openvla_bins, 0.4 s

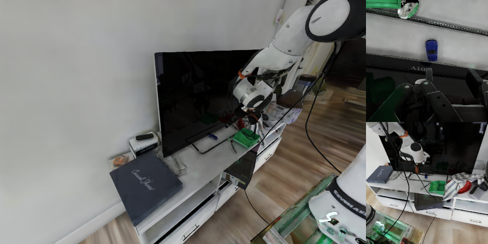R 312 21 931, -37 63 68, -64 36 -68, 50. Camera 670, 3 -85 -53

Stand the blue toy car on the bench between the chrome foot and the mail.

117 146 153 134 119 125 147
